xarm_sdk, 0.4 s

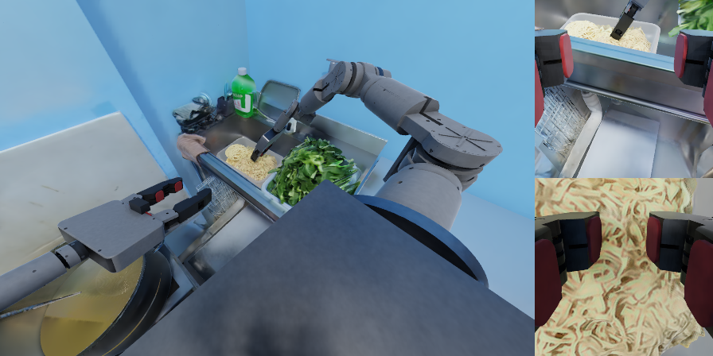R 771 -540 109, 46 9 -88, 19 -98 0, 53. L 551 -85 388, 35 -84 -42, -92 -38 -1, 106. Base. Head -42 50. Camera 122 -40 856, 48 -44 -76, -67 -74 0
right.set_servo_cartesian([771.1, -540.1, 109.3, -179.9, -28.0, 10.8])
right.set_gripper_position(424)
left.set_servo_cartesian([550.7, -84.5, 387.7, -178.8, -65.4, -68.6])
left.set_gripper_position(850)
base.move(0.0, 0.0, 0.0)
head.move(-42.0, 49.9)

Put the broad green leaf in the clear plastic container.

right.set_servo_cartesian([769.0, -540.9, 127.2, -180.0, -28.1, 10.8])
right.set_gripper_position(739)
left.set_servo_cartesian([550.7, -84.5, 387.8, -178.6, -65.4, -68.8])
left.set_gripper_position(848)
head.move(-41.9, 50.1)
